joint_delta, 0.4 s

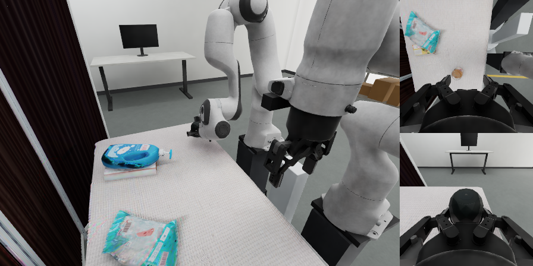R joints -26 15 29 -160 -85 112 128, 290 -406 62, 0 -87 -50, -100 0 0, 80. L joints 1 -40 0 -153 -1 113 44, 337 253 322, 2 -2 -100, -100 -4 -2, 85. Camera 619 453 598, -32 -80 -51, -93 38 -1

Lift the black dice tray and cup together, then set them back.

R492552467506437492543460
